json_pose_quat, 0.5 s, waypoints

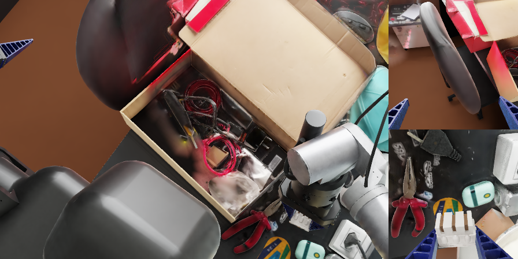R 279 -226 114, -22 -19 -96, 4 -98 18, 41. L 246 421 342, 76 -30 -57, -35 -94 3, 103. Camera 106 -77 1291, 17 12 -98, 58 -81 0
{"right": {"position": [0.279, -0.226, 0.114], "rotation": [0.093, 0.989, 0.009, -0.112], "gripper": 0.041}, "left": {"position": [0.246, 0.421, 0.342], "rotation": [0.094, 0.874, -0.153, 0.451], "gripper": 0.103}}

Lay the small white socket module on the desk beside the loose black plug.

{"right": {"position": [0.276, -0.231, 0.056], "rotation": [0.101, 0.989, -0.015, -0.111], "gripper": 0.029}}
